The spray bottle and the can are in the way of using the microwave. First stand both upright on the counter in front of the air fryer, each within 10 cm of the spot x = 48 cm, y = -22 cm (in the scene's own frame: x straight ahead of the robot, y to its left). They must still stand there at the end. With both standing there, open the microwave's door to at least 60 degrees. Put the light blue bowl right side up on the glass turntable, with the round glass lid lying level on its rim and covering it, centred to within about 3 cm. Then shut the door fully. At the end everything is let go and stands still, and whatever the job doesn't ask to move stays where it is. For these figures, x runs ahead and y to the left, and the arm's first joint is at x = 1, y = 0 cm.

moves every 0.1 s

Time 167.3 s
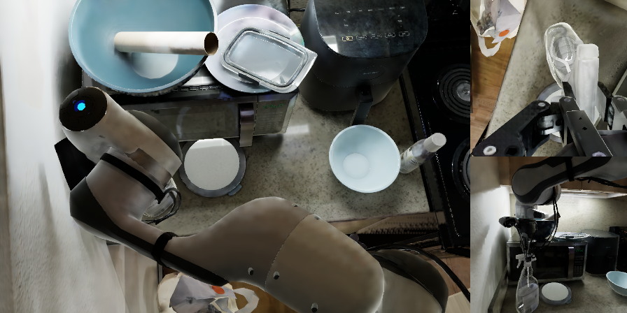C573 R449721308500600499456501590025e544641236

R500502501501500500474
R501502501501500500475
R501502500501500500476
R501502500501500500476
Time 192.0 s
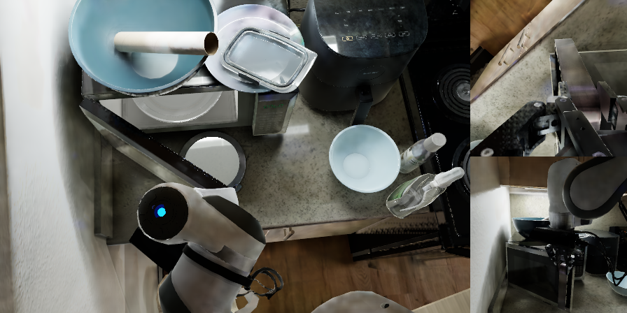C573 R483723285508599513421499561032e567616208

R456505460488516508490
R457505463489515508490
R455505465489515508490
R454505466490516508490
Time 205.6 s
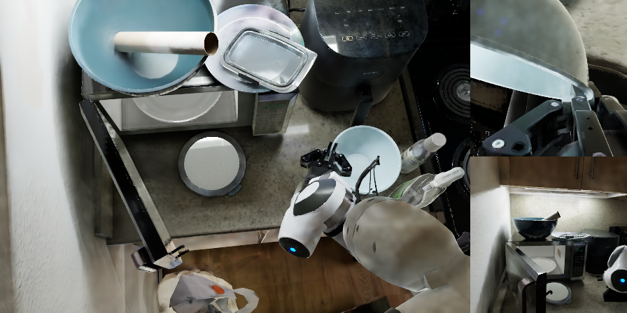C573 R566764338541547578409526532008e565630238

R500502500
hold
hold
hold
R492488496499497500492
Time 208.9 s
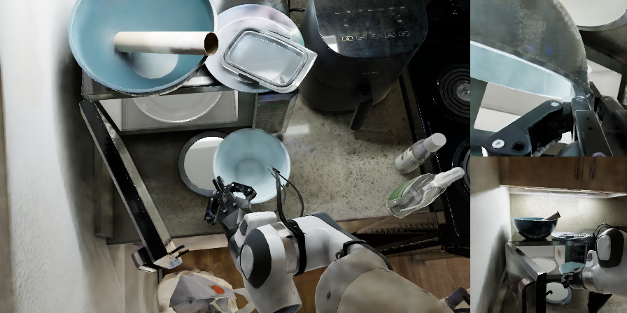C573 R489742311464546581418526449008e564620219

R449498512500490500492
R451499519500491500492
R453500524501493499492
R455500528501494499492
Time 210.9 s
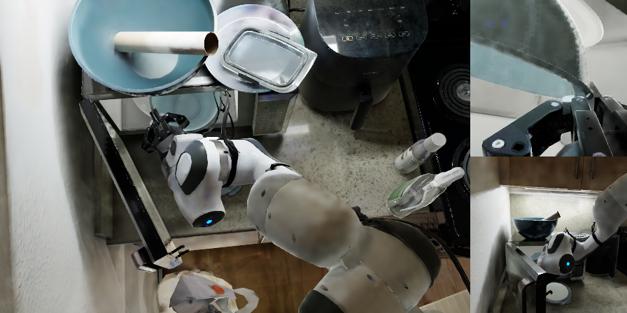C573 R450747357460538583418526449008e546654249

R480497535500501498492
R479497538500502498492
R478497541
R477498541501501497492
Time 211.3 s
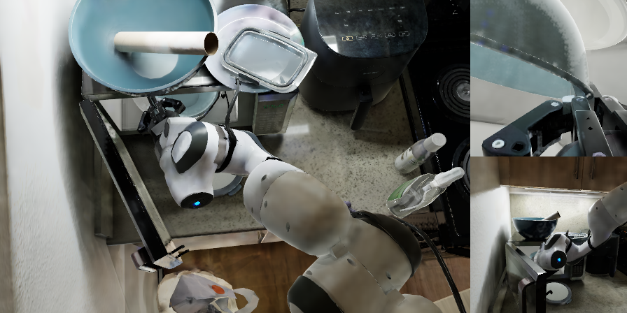C573 R448748368464539585415525453008e544665254

R477503534500499497492
R477506527
R480503516500497498492
R483502508500497499492
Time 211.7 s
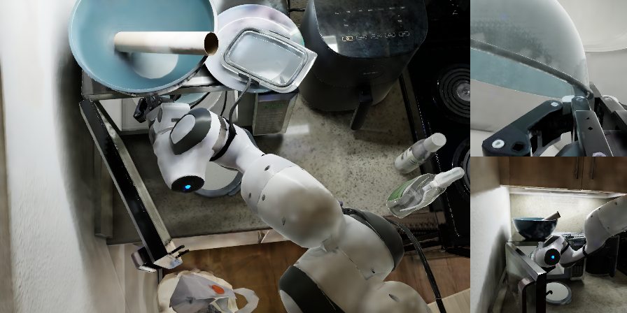C573 R446749377466539586415527455008e542676257

R486502501500497499523
R488503497499497499523
R489502495499497499522
R489499495499497499513
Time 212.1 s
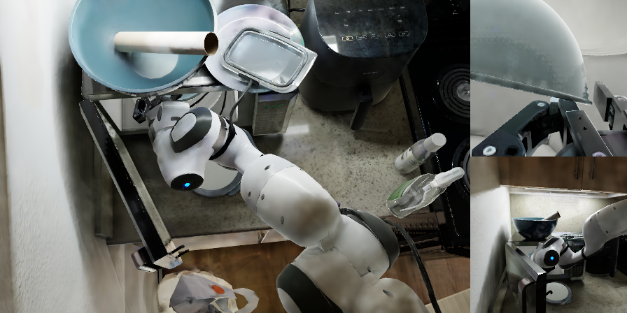C573 R446751378466539586415526455027e542679257

R490494492500497499500
R491492488500497499500
R497487476500497499500
R502483464500497499500
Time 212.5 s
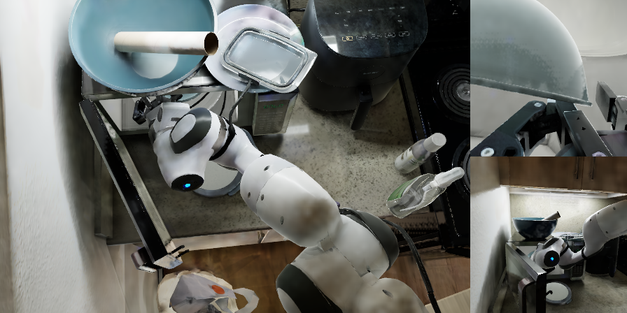C573 R445752377466539585415526454031e542678257

R509479453499497498500
R517474447498498498500
R519475453498499497500
R525476451498500497500
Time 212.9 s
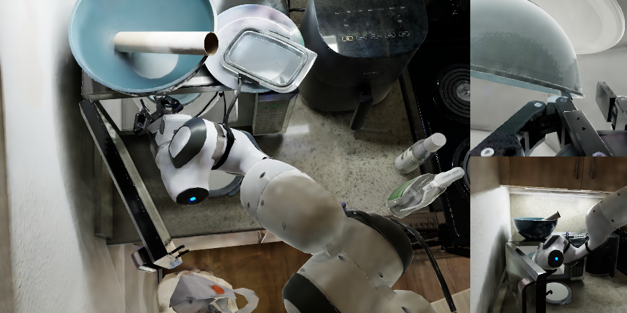C573 R446749367463541583416524451031e543666254

R528478449497500497500
R529480449497501497500
R524481458498501497500
R522481462499501497500e514455477
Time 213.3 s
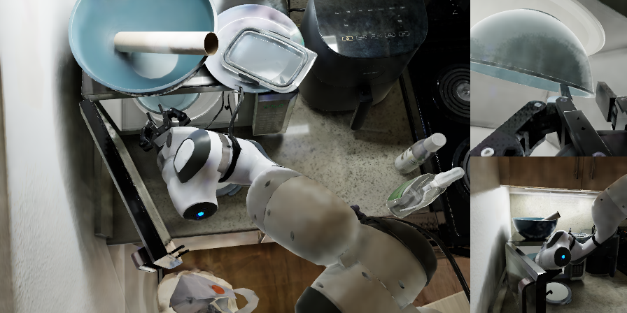C573 R451747357464545582416523450031e546654249

R520483466499500498500e513461479
R518484468
R517485471499500498500
R515485474
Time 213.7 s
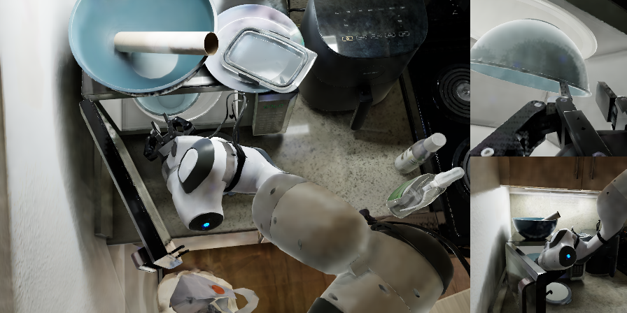C573 R455746350464547580417522450031e548648246

R513484477
R512484480500500499500
R511485481
R510485482500500499500
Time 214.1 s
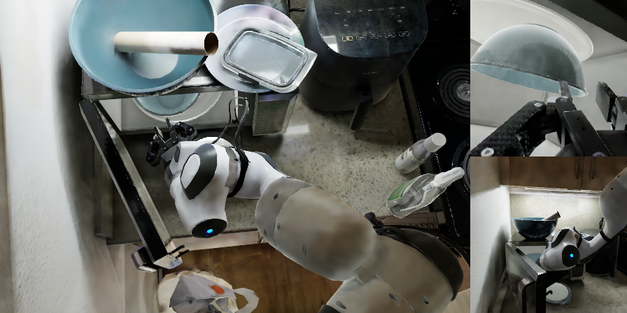C573 R456746347464548580417522449031e549645245

R510485482
R508486485
R507486488
R506486490
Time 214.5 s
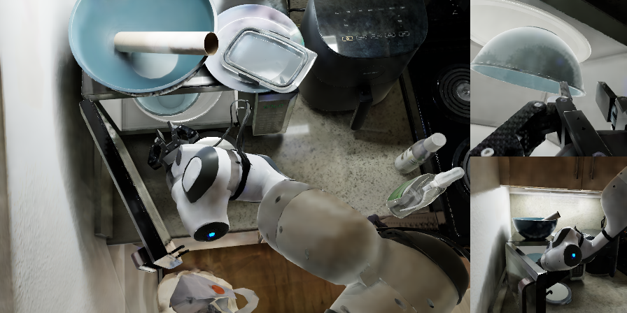C573 R457745345464549580417522449031e550643243

R505487491
R505487492
R504488492
R503491494
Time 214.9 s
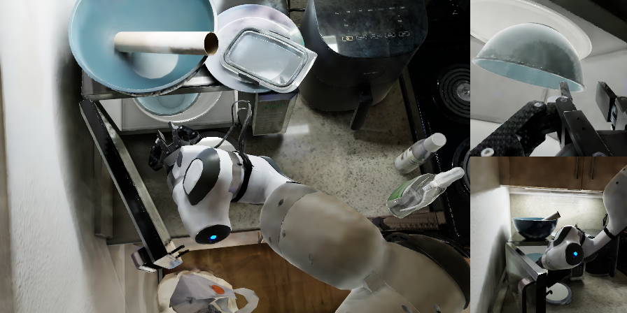C573 R458743343464549580417523449031e551641242

R502495496
hold
R499502500
R499503502
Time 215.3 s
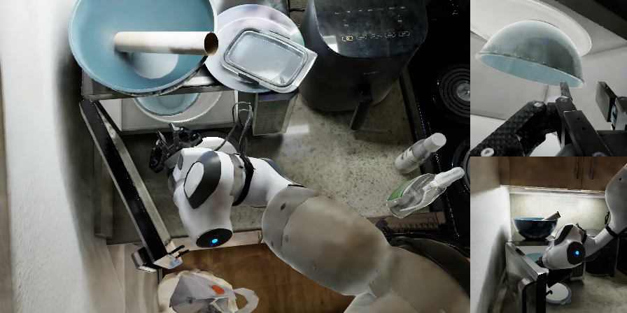C573 R459741342465548580417523449031e551640240

R499503502
R499502503
R499502503
R499502503
R498502502
R497502502
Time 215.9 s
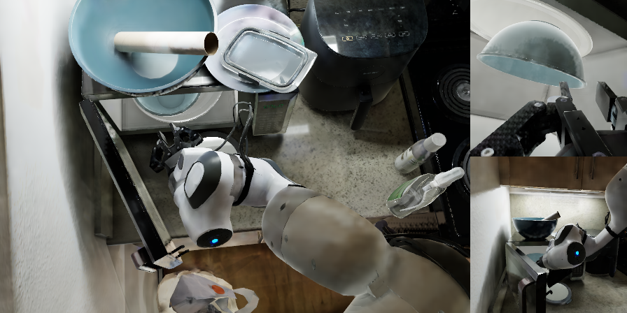C573 R459742342465548580417523450031e551640240

R497502501
R497502502
R498502502
R498502502
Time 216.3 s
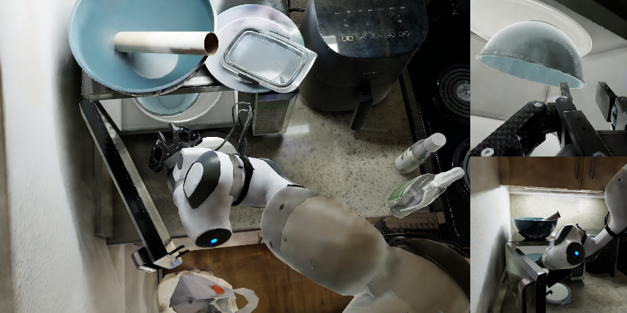C573 R459742342465548580417523450031e551640240

R499501501
hold
hold
hold
hold
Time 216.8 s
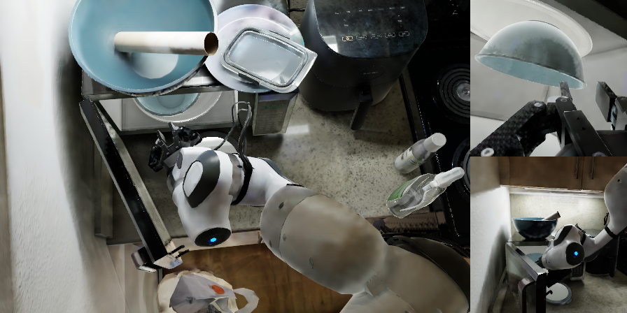C573 R459742343465548580417523450031e550641241

R489500510500499500511
R478501520500499500511
R476502522501498499509
R471505527501497498500
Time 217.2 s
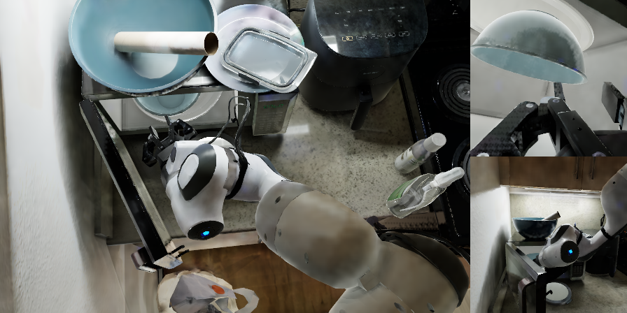C573 R455741347465547581416523450042e549644243

R467506531501496498500
R471505528501497499500
R470507530501497499500
R469509532501497499500
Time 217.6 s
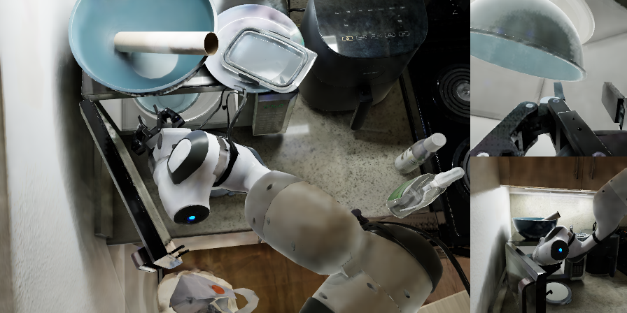C573 R448742354464547581417524449042e545651247

R471511532501497499500
R474514531502497499500
R480518528501497499500
R485520525
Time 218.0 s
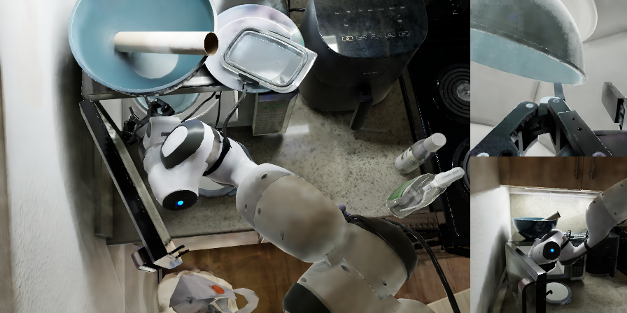C573 R441746362464547581418525449042e542664252

R488520524
R490519523
R493513518
R496508514
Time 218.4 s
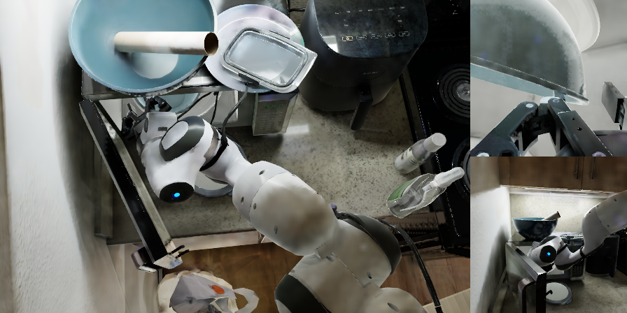C573 R439751367463547580419526448042e540673254

R498502510
R500499507
R501498506501499500460
R502499505500499500460
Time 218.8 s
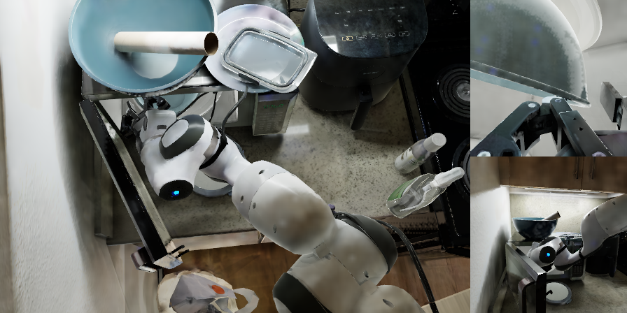C573 R438751368463546581419526448034e540675255

R502500504500499500461
R502501503500499500470
R501501501500500500480
R500501499500500500489
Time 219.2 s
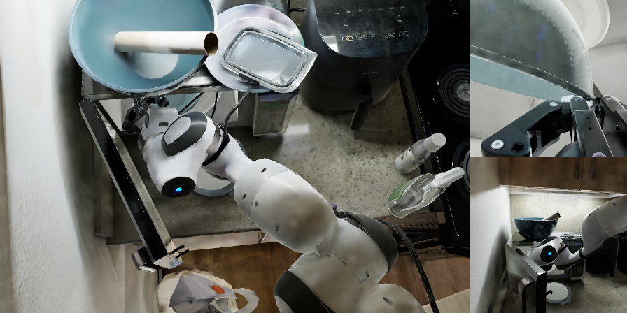C573 R438751369462546580419526447010e540676255

R499502498500500500490
R499502498500500500490
R499502498500500500490
R500502498
R500502498
R500502499
hold
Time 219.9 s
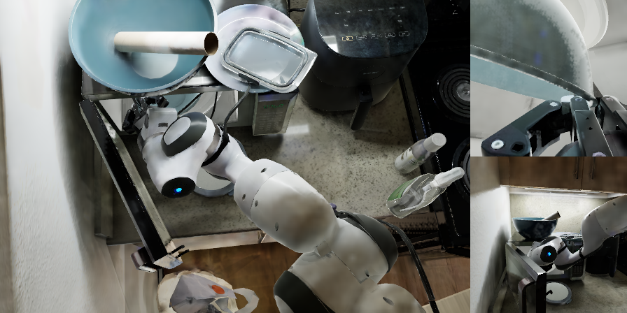C573 R438751369462546580420526447010e540676255

R501497501501501501490
R502493502503501502490
R505491507504501503490
R507490511505501503490
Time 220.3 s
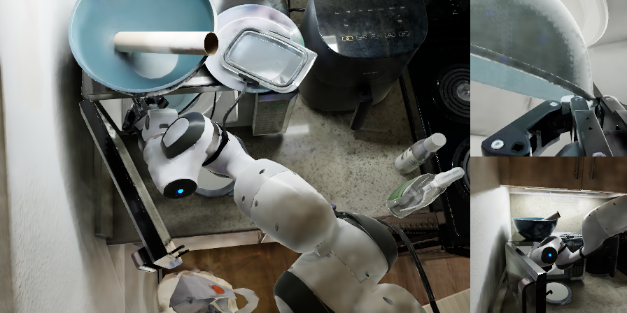C573 R438750369461544581420527446010e540676255

R510491516504502502490
R511492519503502502490
R510493519503502502491
R507495516503501501491
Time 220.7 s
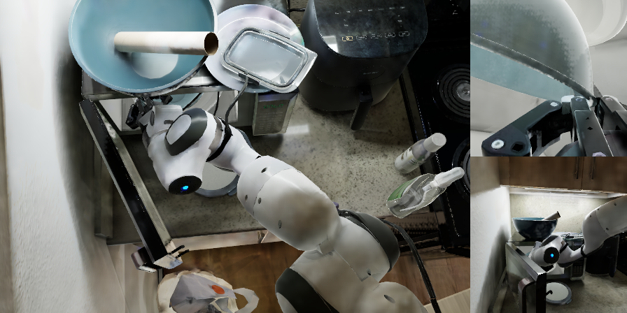C573 R440749373461541582419527448009e541677256

R505496513
R504497512
R504497513
R505497514501500501491
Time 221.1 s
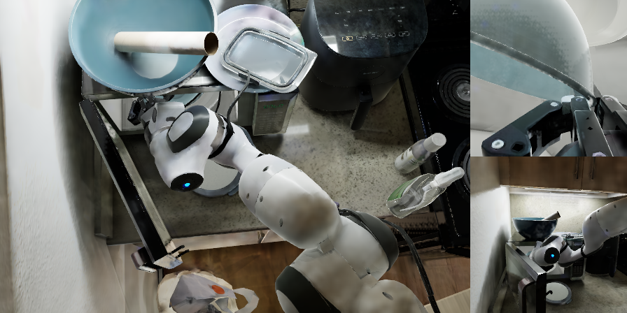C573 R441749375461540583418527449009e541678257

R505497513
R504497510
R502498506
R501498504
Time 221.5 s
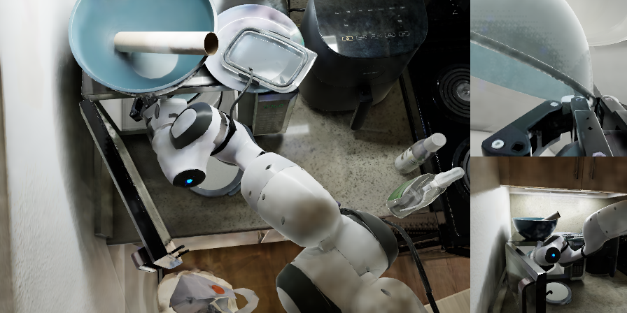C573 R442749377461539583418527449009e542680257

R500498503
R501498503
R501498502
R501498502
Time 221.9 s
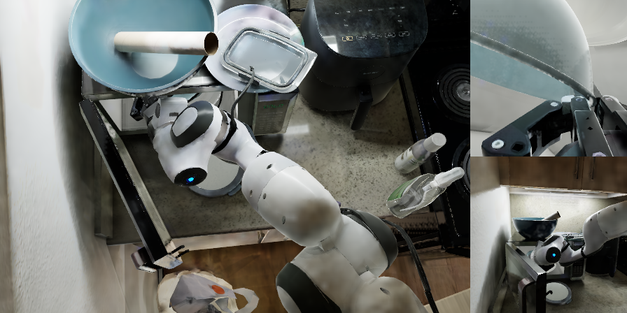C573 R442749378461540583419527448009e542681258

R500498501
hold
hold
hold
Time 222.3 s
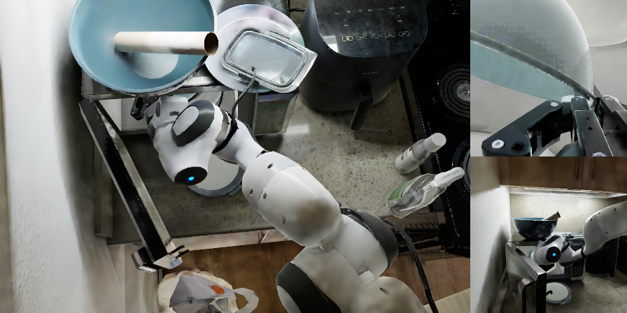C573 R443749378461540583418527449009e542681258

R499498500
R499498499
R499498499
R499498499
R499498500
R500498500
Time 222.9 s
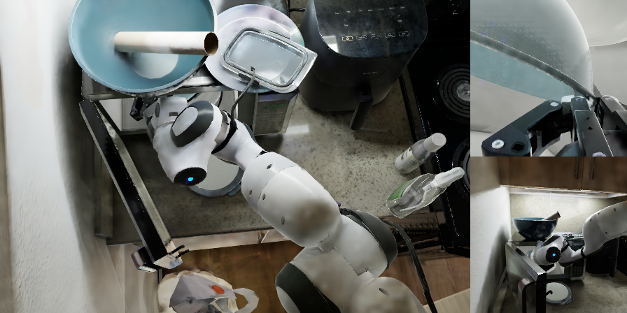C573 R442749378461540583419527448009e542681258

R501498501
R501498501
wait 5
R499502500
R497504501
R495506502
R494508503
R494508503
R495508502
